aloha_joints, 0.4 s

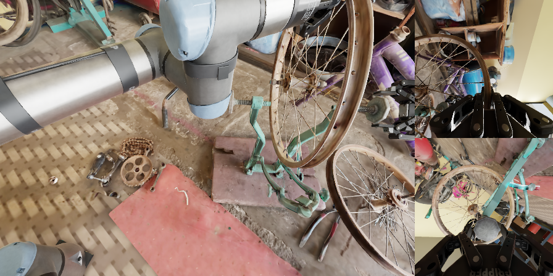R joints -86 -128 -52 -181 169 -36, 591 -275 405, -26 97 0, -80 -21 -56, 76. L joints -119 -108 -77 3 78 -88, 600 -89 633, 76 -65 -2, -1 -5 100, 17. Camera 152 4 751, 54 19 -82, 33 -94 -1
[-2.069, -1.878, -1.350, 0.060, 1.357, -1.528, 0.20, -1.495, -2.233, -0.903, -3.167, 2.953, -0.623, 0.87]

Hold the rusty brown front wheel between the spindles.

[-2.073, -1.872, -1.360, 0.058, 1.351, -1.531, 0.00, -1.495, -2.233, -0.903, -3.167, 2.953, -0.623, 0.87]
